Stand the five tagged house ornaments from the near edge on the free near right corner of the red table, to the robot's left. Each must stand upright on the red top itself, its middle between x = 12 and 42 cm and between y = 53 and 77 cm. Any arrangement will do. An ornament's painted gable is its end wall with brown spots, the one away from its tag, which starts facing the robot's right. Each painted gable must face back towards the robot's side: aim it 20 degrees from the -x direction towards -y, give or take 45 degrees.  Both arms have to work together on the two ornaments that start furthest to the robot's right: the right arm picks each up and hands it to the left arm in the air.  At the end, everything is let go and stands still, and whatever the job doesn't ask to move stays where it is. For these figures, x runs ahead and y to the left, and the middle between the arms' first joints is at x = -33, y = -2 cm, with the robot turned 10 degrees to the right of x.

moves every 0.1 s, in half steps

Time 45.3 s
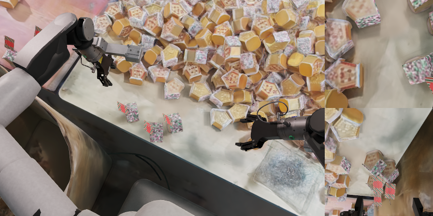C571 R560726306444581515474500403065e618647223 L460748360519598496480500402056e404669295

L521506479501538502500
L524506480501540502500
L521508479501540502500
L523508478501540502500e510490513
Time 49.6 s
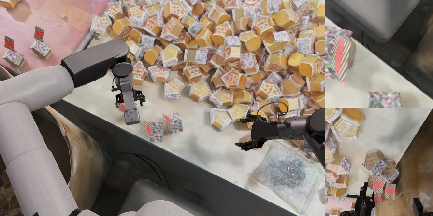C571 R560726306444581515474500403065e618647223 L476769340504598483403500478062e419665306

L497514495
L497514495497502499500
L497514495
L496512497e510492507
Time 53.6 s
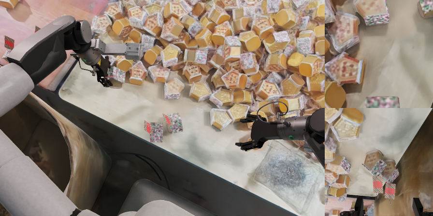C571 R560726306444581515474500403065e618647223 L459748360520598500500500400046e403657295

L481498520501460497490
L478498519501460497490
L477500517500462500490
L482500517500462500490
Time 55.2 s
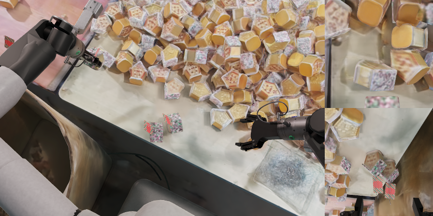C571 R560726306444581515474500403065e618647223 L442747374510597521591500459046e400660292

L458506509500460500490
L452508507498460501490
L450508506499460503490
L446510503501460502490
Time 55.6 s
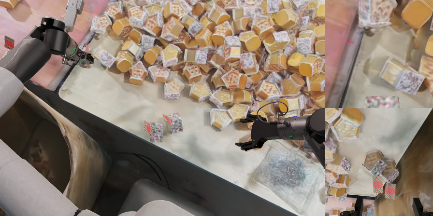C571 R560726306444581515474500403065e618647223 L433748375503597522599499487046e400661291

L443512500500462500490
L437514498498460501490
L437512498499460503490
L439514498499460503490
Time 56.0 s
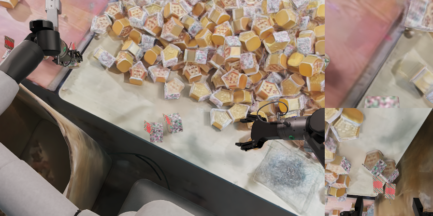C571 R560726306444581515474500403065e618647223 L423750376498597522599499512046e399661290

L439514498498460501490
L437514497498460501490e498514496
L437512497498460501490e498518496
L440514495497460499490
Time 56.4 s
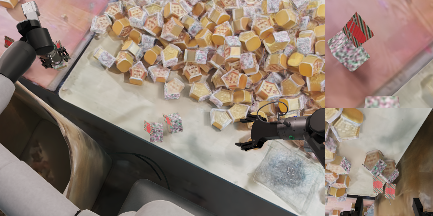C571 R560726306444581515474500403065e618647223 L410752375491598520590500543046e398664289

L441516497498460501490
L447522496497460499490
L446526494496460497490
L447526496499460498490
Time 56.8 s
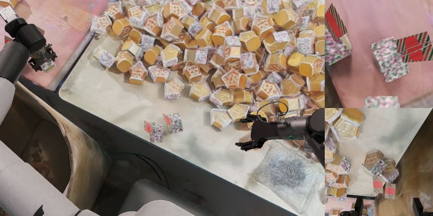C571 R560726306444581515474500403065e618647223 L399755375486598516575500566046e400672289

L449526500499460498490
L454532501497462499490
L462532504499466498490
L475524507499474498490e532538516
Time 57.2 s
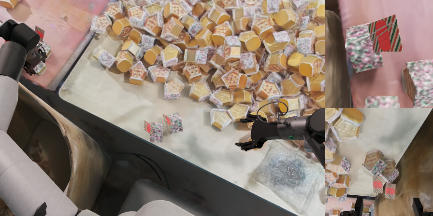C571 R560726306444581515474500403065e618647223 L389761376483598511556501583046e404677292

L480520509500480500490e534538515
L494526505500484496490
L493522503499488498490
L492514506500490500490
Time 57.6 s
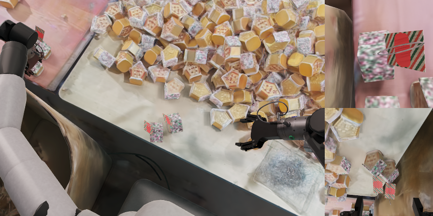C571 R560726306444581515474500403065e618647223 L386765377482598509547501588046e410682295

L496510506502492499490
L497510504502492499490e519516509
L495510503500492500490e522516510
L503514501498492496490
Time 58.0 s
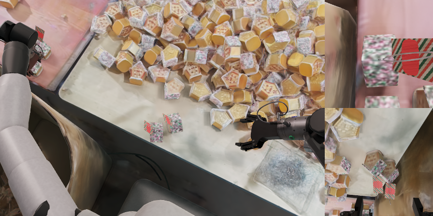C571 R560726306444581515474500403065e618647223 L385767377481598508542500591046e413684296

L497510504499494498490
L500504504
hold
hold
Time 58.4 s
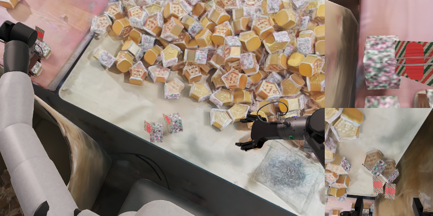C571 R560726306444581515474500403065e618647223 L385768378482598508541500591046e415684298

hold
L503502501500500500514
L503502501500500500512
L500500500500500500511
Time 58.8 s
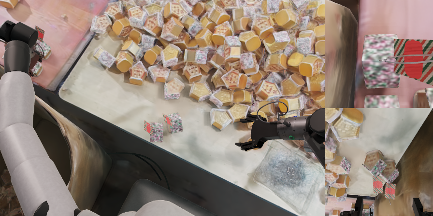C571 R560726306444581515474500403065e618647223 L385768378482598508541500591055e415684298

hold
hold
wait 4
L504472498501506502500
L509446496502512504500
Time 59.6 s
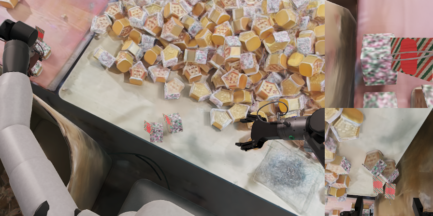C571 R560726306444581515474500403065e618647223 L386764378482598509543500590056e412684296

L517428494503522505500
L528426494503532505500
L537444494503538505500
L541466494502540504500e471496472
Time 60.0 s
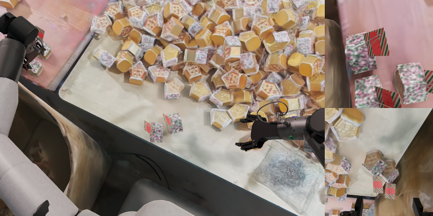C571 R560726306444581515474500403065e618647223 L392751377482597515562499579056e403679289

L546486494501542502500e483502477
L548492495501540502500
L547496496502540504500
L547496498502540504500
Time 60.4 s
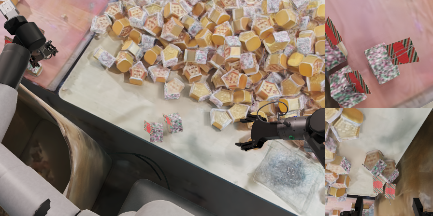C571 R560726306444581515474500403065e618647223 L402749377486597522582499558056e399679285

L546498494499540503500
L548498495501540502500
L547498496501540502500
L546500494501540502500
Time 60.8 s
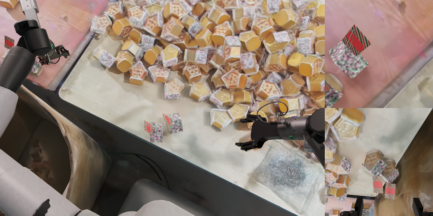C571 R560726306444581515474500403065e618647223 L412748377492596526595499532056e397676284

L547500496501540502500
L548498495501540502500
L550498494500538500500
L548498495500538500500
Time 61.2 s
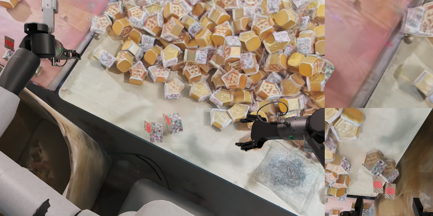C571 R560726306444581515474500403065e618647223 L422748377499596528600500504056e397675283

L547498496500540500500
L551498496502540499500e500488504
L554498497502538499500e499484507
L548496495501538502500
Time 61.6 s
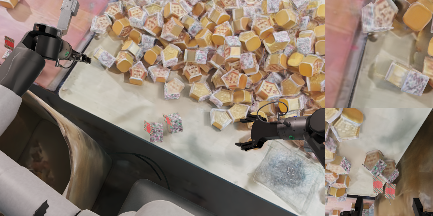C571 R560726306444581515474500403065e618647223 L432747376507596529597500476056e397674284

L550496494500540500500
L554498492499540498500
L557500489499538498500
L557498489500538500500e506484513
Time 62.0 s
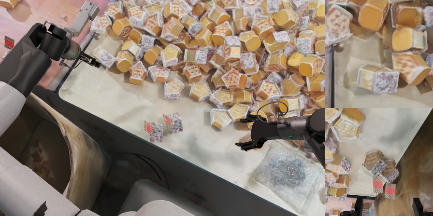C571 R560726306444581515474500403065e618647223 L442747374515596525586500449056e398673286

L558498486500540500500e508482516
L553496486498540501500
L554496484498538501500
L559498484498538501500
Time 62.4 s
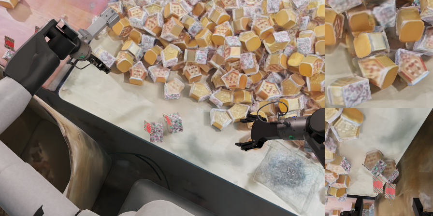C571 R560726306444581515474500403065e618647223 L452747371520596519569500427056e400671289

L560500481498540501500
L561500480499540503500
L561500478499540503500
L564500477496540502500
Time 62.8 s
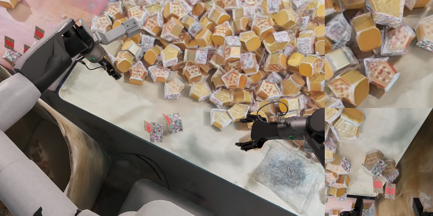C571 R560726306444581515474500403065e618647223 L464747366523597512545500411056e403671293

L561500478497540504500
L561498480499540503500
L559498479499538503500
L559500479499538503500
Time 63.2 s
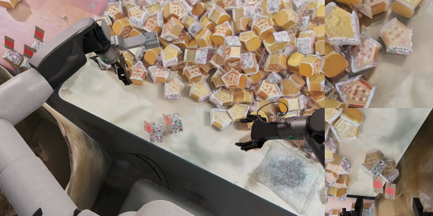C571 R560726306444581515474500403065e618647223 L475747362522597504518500402056e408671298

L559502479501540502500
L556502478502540504500
L552502478500540504500
L552504478499540503500
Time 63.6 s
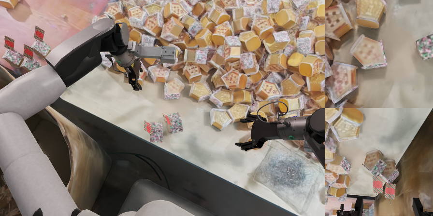C571 R560726306444581515474500403065e618647223 L485748357520598498489500401056e414671302

L547506478501538502500
L544506477502538504500e531484523
L542506476502540504500e531480523
L537506480502540504500
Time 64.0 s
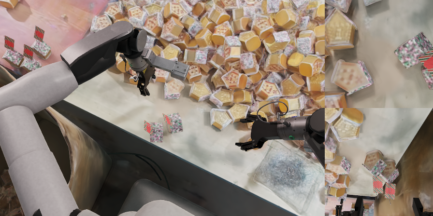C571 R560726306444581515474500403065e618647223 L493749353517598494465500406056e419670306

L532508478502540504500
L533512476502540504500
L530512475502538504500
L530512475502538504500e528480518
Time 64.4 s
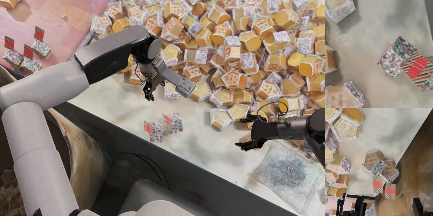C571 R560726306444581515474500403065e618647223 L500752347512599490438500422056e425669309

L528512476503540501500e530476517
L526510479504540503500
L527510478504540503500
L530512475504540503500
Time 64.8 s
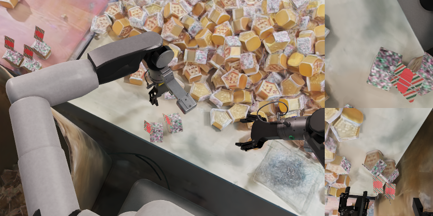C571 R560726306444581515474500403065e618647223 L505754342508599489418500443056e430667312

L527512477503536501500
L522510481503530501500e530476512
L519508484503524501500e528470513
L508502494504514503500
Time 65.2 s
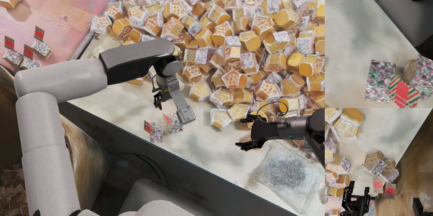C571 R560726306444581515474500403065e618647223 L509756339505599489409500460056e435664313

L508502494501512502500
L510502493500514500500
L512504492500514500500e520478506
L510504493503512501500e521472508
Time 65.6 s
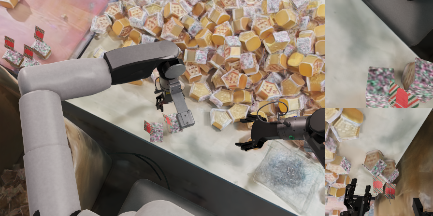C571 R560726306444581515474500403065e618647223 L510757337504599489405500468056e438662314

L508502498504512503500
L511502495503512501500
L507502497502508499500
L504500498e510484502
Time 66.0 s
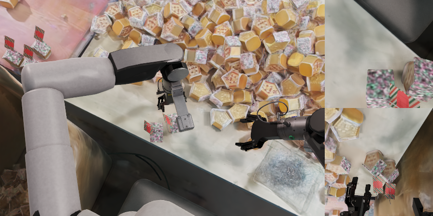C571 R560726306444581515474500403065e618647223 L511757336503599490404500474056e440660315

Le508484503
hold
hold
L504500498
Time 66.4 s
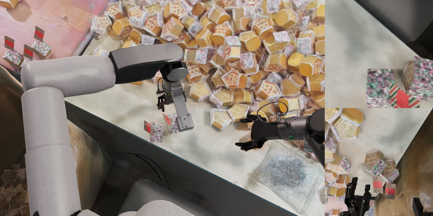C571 R560726306444581515474500403065e618647223 L511757336503599490403500474056e440658315

hold
hold
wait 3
L501514497497500499507
L502528495495500498507
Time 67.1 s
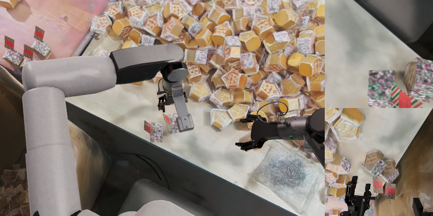C571 R560726306444581515474500403065e618647223 L512759336504599489403501475060e441659315

L500542491493500499505
L500544491493500499500
L498540492494502501500e521510503
L497524495e517500503
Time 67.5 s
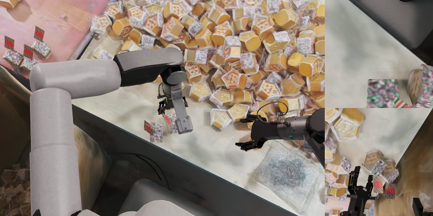C571 R560726306444581515474500403065e618647223 L512766334504599485403500475062e444662316

L496518497498500501500
L500518500
L498520496496500500500
L498518496
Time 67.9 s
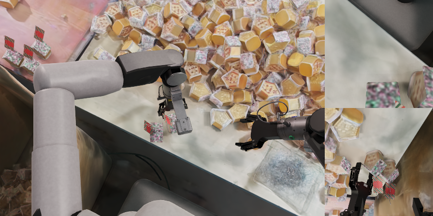C571 R560726306444581515474500403065e618647223 L513769334505599483403500475062e446663316

L499516498
L498514496
L498514496497500499500
L499514498e512498501
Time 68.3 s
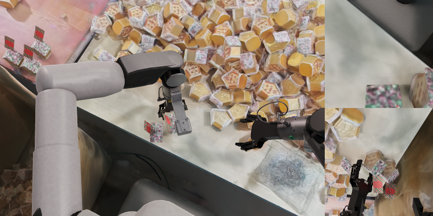C571 R560726306444581515474500403065e618647223 L513771333505598482403500476062e446664316

L499510498e512496501
L496504502
hold
hold
hold
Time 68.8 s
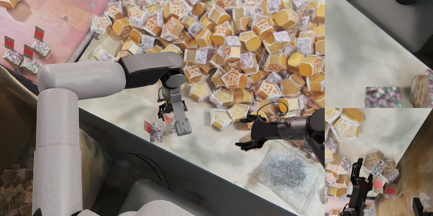C571 R560726306444581515474500403065e618647223 L513773333505598482403500475062e447664316

L499500503500500500460
L501500502500500500460
L500500500500500500460
L500500500500500500460
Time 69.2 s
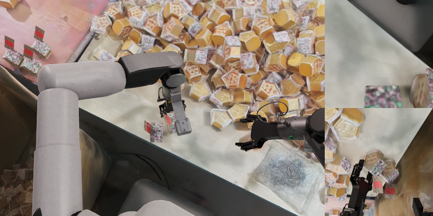C571 R560726306444581515474500403065e618647223 L513773333505598482403500475044e447664316

L500500500500500500460
L500500500500500500460
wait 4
L500472500
L500444500503500501490
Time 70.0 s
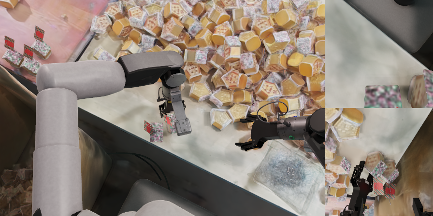C571 R560726306444581515474500403065e618647223 L512770333504598482403500476044e446662316

L499408507507496501490
L497388508507492501490
L491402518504478500490
L485424525504466498490
